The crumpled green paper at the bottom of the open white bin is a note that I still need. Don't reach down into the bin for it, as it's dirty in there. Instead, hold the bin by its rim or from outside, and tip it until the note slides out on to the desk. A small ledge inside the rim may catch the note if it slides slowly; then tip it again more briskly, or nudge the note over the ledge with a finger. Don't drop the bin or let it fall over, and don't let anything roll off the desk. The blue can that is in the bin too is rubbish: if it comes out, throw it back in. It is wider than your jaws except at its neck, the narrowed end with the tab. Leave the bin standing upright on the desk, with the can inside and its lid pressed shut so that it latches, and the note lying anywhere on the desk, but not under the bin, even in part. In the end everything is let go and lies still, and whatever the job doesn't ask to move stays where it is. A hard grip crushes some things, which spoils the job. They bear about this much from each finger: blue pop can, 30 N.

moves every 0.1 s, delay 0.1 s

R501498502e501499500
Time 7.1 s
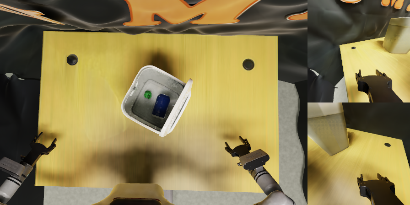C587 R588759221481583552592497539064e569715149 L378759225533559574591501459064e401717149

R504492507502499499500e506497500
R508482514505498497500e511494499
R512472520507497495500e517490499
R514463526509496494500e522486499
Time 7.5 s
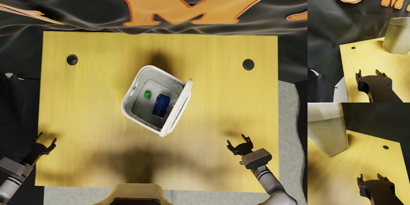C587 R591753225482581556591492540064e573712149 L378759225533559574591501459064e401717149

R513454530511495494500e527481499
R509446533512494495500e530476499
R504440534512493495500e532471500
R496434534513492495500e533466501
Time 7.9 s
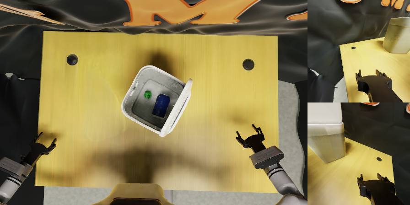C587 R594732238482572567587479545064e584703149 L378759225533559574591501459064e401717149

R487430533512490496500e532461501
R478429530511489498500e532455503
R470428526510489500500e529451504
R461431521508489501500e525447504
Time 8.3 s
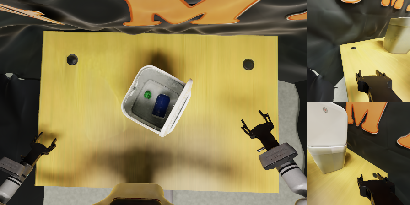C587 R585703251473560575580470552064e595686150 L378759225533559574591501459064e401717149

R454434516506488502500e520443505
R448438512504488504500e515440506
R446443508502490506500e510439507
R444449504499492507500e504439507
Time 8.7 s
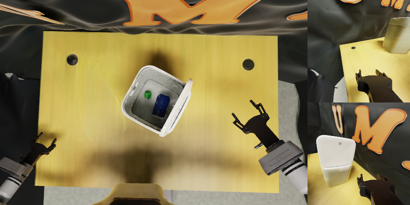C587 R564678256457553573573473562064e602664152 L378759225533559574591501459064e401717149

R443455502497493507500e498439508
R444461501496495507500e492440509
R447466501494497508500e487444508
R449473501493498508500e483447509
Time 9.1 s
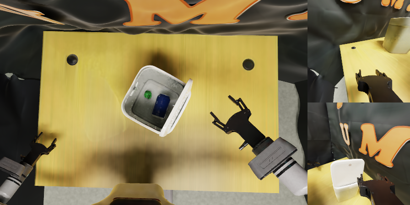C587 R541661256445551567571486569064e600641155 L378759225533559574591501459064e401717149

R454476503493500507500e480451508
R458481504493502507500e477456507
R463484505493503506500e476461506
R469489505493504506500e476467506
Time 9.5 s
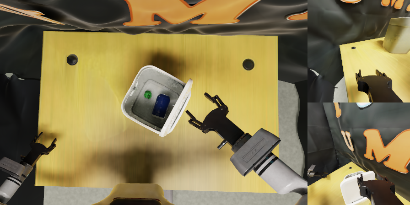C587 R524653258441551562573502568064e592624158 L378759225533559574591501459064e401717149

R473489506495504505500e478472505
R479494507496505504500e480478504
R485498506496505503500e484483504
R489499504497503502500e487488503
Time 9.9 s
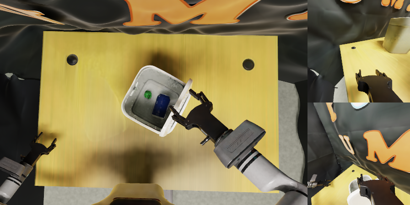C587 R515650260442551563578512562064e584614160 L378759225533559574591501459064e401717149

R491497502e491491502
R495497501e496496501
hold
hold
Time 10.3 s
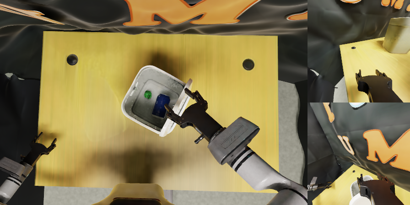C587 R513649260441551563578513562064e582612160 L378759225533559574591501459064e401717149

hold
hold
R501500501500500499500e498498501
R500500501500500495500e493494502
R499501501500499490500e486489504
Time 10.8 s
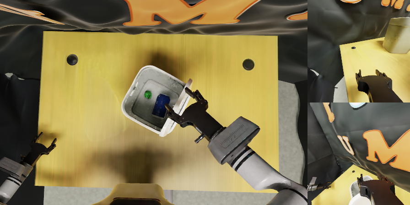C587 R513649261443552563578511561064e579610161 L378759225533559574591501459064e401717149

R498501502500498484500e478484507
R498504504499499479500e471480511
R495508504498499476500e464479515
R492512504497498474500e458480519
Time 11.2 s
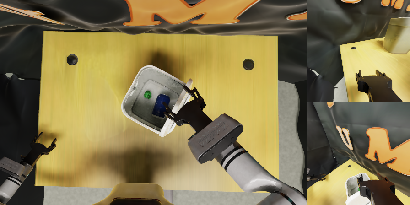C587 R512649262457566562577491563064e569604165 L378759225533559574591501459064e401717149

R487516503496498473500e453483524
R483522502494498472500e449488530
R480528501493498473500e446494535
R479535499491499475500e445502538
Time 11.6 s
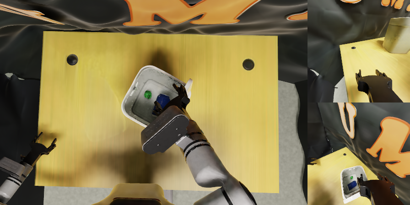C587 R504656263483581556568468566064e550600176 L378759225533559574591501459064e401717149

R477541495490499477500e445510540
R476547491489500479500e447518541
R478551487487501482500e450525540
R482554483486502485500e454531538
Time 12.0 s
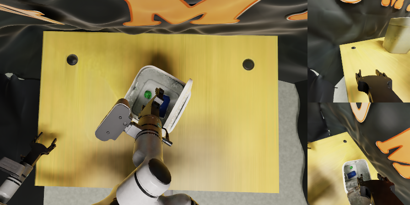C587 R494672260506590544557461572064e530605191 L378759225533559574591501459064e401717149

R486555478486504487500e460535534
R490553475485505489500e465537529
R495549473485505491500e471537524
R498542473487505492500e478534519
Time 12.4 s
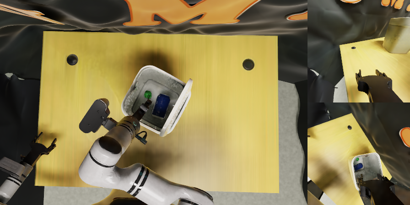C587 R488692250522594525557467575064e516618203 L378759225533559574591501459064e401717149

R500534476489504494500e482529514
R501526481491504495500e487522509
R501515488495503497500e492514505
R501507494e497506502
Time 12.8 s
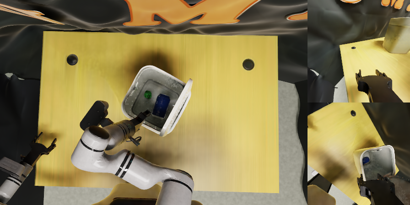C587 R488703243529595512560472575064e510627207 L378759225533559574591501459064e401717149

R501501499
hold
hold
hold
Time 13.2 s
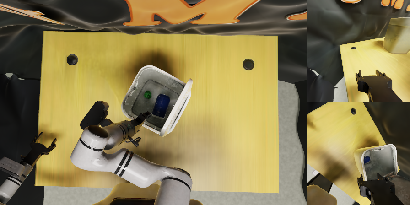C587 R488703243529595512560473575064e510628208 L378759225533559574591501459064e401717149

hold
R502506498497498501500
R503512497494496502500
R503514497493496503500
R502513498494497503500
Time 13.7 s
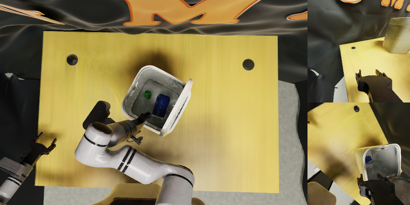C587 R489707242527596507556478580064e512629210 L378759225533559574591501459064e401717149

R502513498494497503500
R503514497494497503500
R503514497493496503500
R502513498494496503500
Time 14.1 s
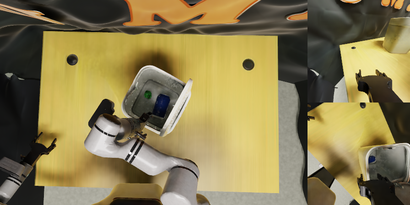C587 R491712241524597500552487584064e515632213 L378759225533559574591501459064e401717149

R502514497494497503500
R502515496493497503500
R502514497494497503500
R501513497494497503500
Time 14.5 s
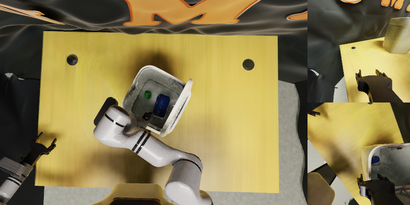C587 R492718240521598493549496587064e517635216 L378759225533559574591501459064e401717149

R500509497496498502500
R501507498
R500507498
R501506499
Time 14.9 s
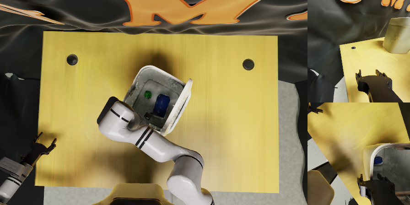C587 R492721239519598490547500588064e519637217 L378759225533559574591501459064e401717149

R501504500
R501502501500500501460
R500501501500500501460
R500500501500501500460
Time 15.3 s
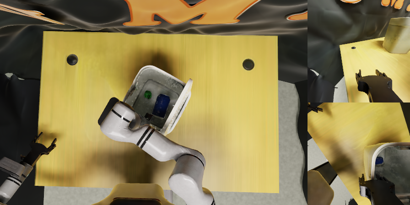C587 R493722239519598490547500588033e519638218 L378759225533559574591501459064e401717149

R500500500500501500467
R500500500500500500478
R501500500500500500490
R501500500500500500489
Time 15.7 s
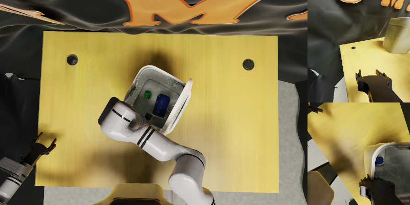C587 R492722239519598489547501588011e520638218 L378759225533559574591501459064e401717149

R501500500500500500489
R500499500
R500498500
R500493500
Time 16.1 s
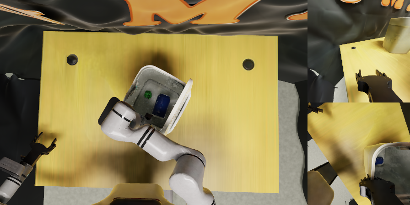C587 R492722239519598489547501588011e520637217 L378759225533559574591501459064e401717149

R500489500
R499486500500498500490
R499485502501496501490
R499484501501493501490
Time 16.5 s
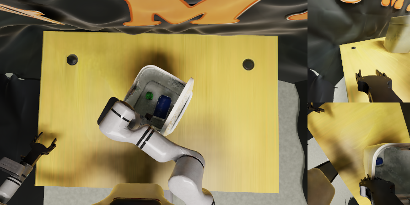C587 R493718239519598490545501590011e519636217 L378759225533559574591501459064e401717149

R499484501501491500490
R499489501501495500490
R499495502
R500497502
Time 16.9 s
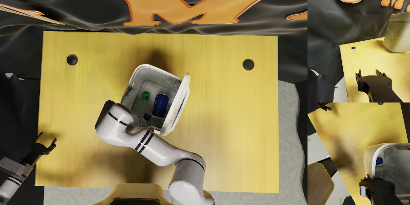C587 R493715239520598491538501593011e519634216 L378759225533559574591501459064e401717149

R500498502
R500498502
R499498502
R499498501
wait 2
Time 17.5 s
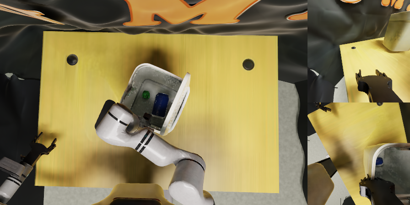C587 R492714239520598492538500593011e520633216 L378759225533559574591501459064e401717149

hold
R505498501500493500490
R510496503500487500490
R512494506500486501490
R513494506500486501490
R513495505500486500490
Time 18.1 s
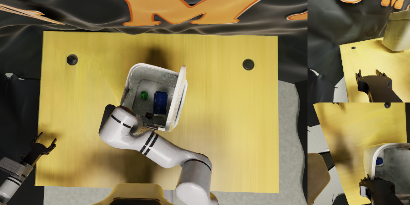C587 R497712240521598495517501598011e524631216 L378759225533559574591501459064e401717149

R512495505500486500490
R512495506499486501490
R512495505499485501490
R512495505500486500490
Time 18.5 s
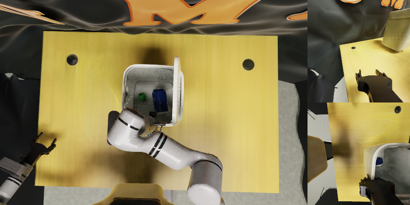C587 R502710242522598499495502600011e529629216 L378759225533559574591501459064e401717149

R511495505500486501490
R511495506499485501490
R512495506499485501490
R512495505499486500490
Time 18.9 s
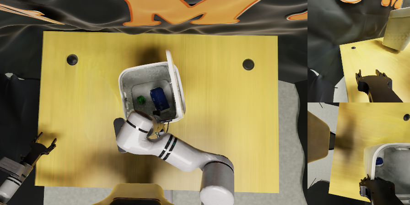C587 R507708243522598502472504596011e535627216 L378759225533559574591501459064e401717149

R512496505499486500490
R512496504499486500490
R512495504498486500490
R511495505498485500490
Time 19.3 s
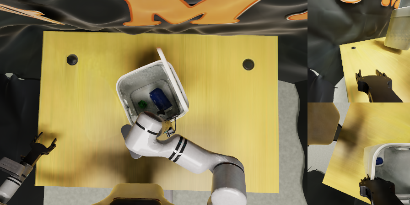C587 R513706245522598505452506587011e540626215 L378759225533559574591501459064e401717149

R512496505497485499490
R512496504497486498490
R512495504497486498490
R512495504496485497490
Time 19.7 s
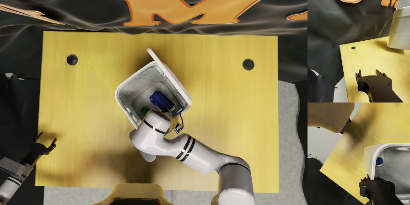C587 R518704247524597505433512574011e543626215 L378759225533559574591501459064e401717149

R512496504496486497490
R511497504496486496490
R511497504496486496490
R512496504496485494490
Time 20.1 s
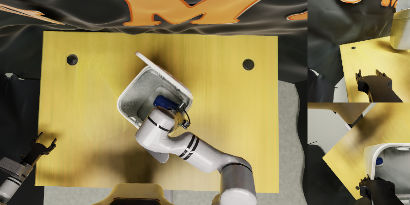C587 R523702249528596506420520556011e543626215 L378759225533559574591501459064e401717149

R512497503496485494490
R512497503496485493490
R511497504496485493490
R512497504496485491490
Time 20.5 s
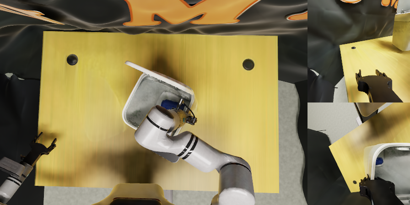C587 R529700250536593507412532535011e542626215 L378759225533559574591501459064e401717149

R512498504496485490490
R512498503497485489490
R510498502497486489490e490495497
R506499501498492493490e492495497
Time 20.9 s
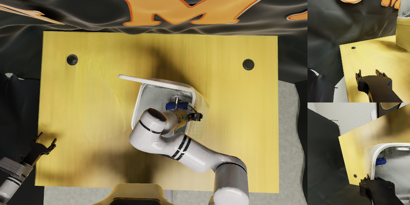C587 R534699252548587512413546515011e539626215 L378759225533559574591501459064e401717149

R504499501499492493490
R505500502499490491490
R507499502499492491490
R507499502499492491490
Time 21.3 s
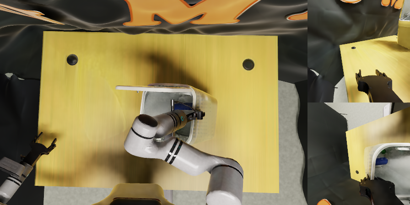C587 R536698253555581517417555505011e537625214 L378759225533559574591501459064e401717149

R507499501499492490490
R507499501499492490490
R504499501500495494490e492496496
R504499501500495494490e492495496
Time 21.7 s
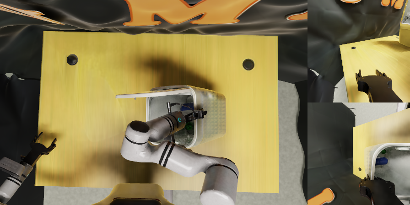C587 R539698254563575523424565497011e534625214 L378759225533559574591501459064e401717149

R503499501500494493490
R505499501500494492490
R505499501501495492490
R503499501501497495490
